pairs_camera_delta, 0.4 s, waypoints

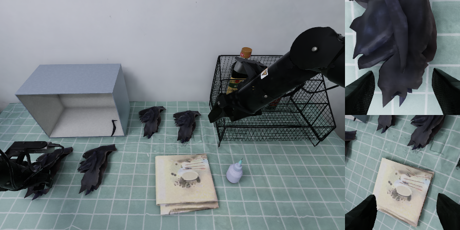R 126 3 452, -44 46 77, 86 -2 51, 64. L -392 199 533, -3 52 85, 100 0 4, 63. Camera 561, 1 -69 -72

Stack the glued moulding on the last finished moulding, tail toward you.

R: position x=+0 y=+0 z=+0 rotation rx=-0.1 ry=+0.0 rz=+0.0 grip=+1 | L: position x=+1 y=-13 z=-45 rotation rx=+0.7 ry=-0.1 rz=+0.3 grip=+1
